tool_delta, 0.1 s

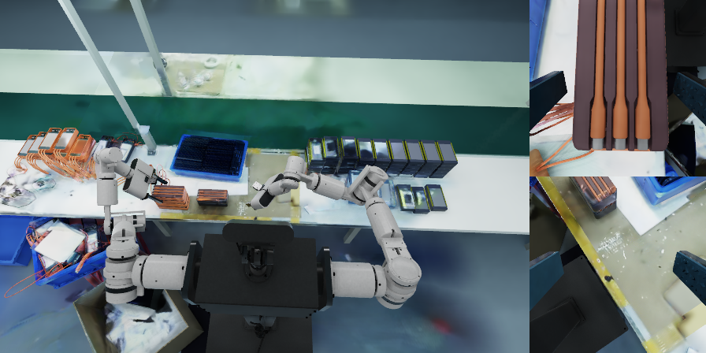R -40 1146 583, -41 86 30, 57 -1 82, 94. L -486 1219 642, 49 87 -2, -4 0 -100, 94. Camera 1349, 0 86 51, 100 0 0

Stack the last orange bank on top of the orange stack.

R500500500500500500501 L505500467500500500501
